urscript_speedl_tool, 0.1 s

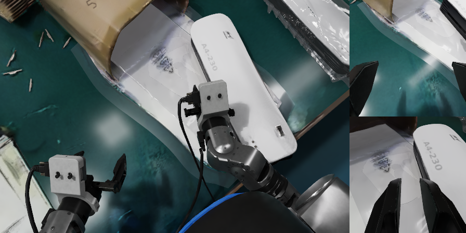R 57 599 276, -19 36 92, 98 -1 20, 20. L -136 551 114, 19 49 85, 97 -20 -11, 80. Camera 710, 0 94 33, 100 0 0

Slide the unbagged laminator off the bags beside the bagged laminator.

speedl(in_tool([0.000, 0.000, 0.000, 0.00, 0.00, 0.00]), a=5) # right
rq_move(193) # right
speedl(in_tool([0.000, 0.000, 0.000, 0.00, 0.00, 0.00]), a=5) # left
rq_move(0) # left
